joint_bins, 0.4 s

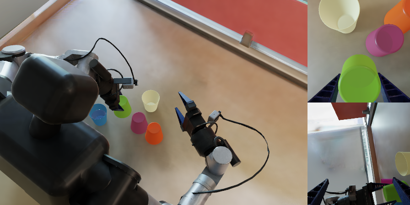R joints -17 -34 0 -79 -123 62 -87, 454 -142 219, 54 84 -5, -11 1 -99, 103. L joints -46 50 -47 -117 52 75 73, 368 80 113, 27 -32 -91, -77 -64 0, 62. Camera -126 -432 1300, 42 29 -86, 57 -82 0

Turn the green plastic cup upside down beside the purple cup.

128 128 128 128 128 128 128 255 128 127 127 129 127 127 128 140
